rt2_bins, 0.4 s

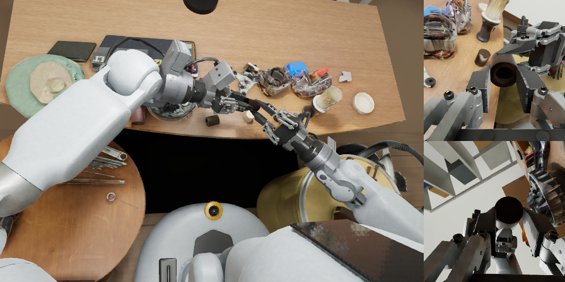R 391 -44 130, 66 75 -2, -38 31 -87, 28. L 394 -24 137, -2 -93 -36, -90 -14 42, 28. Camera 149 201 705, 25 -21 -95, -5 -98 20

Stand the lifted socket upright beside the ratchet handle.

0 127 127 128 129 128 128 113 128 130 129 128 128 128 214
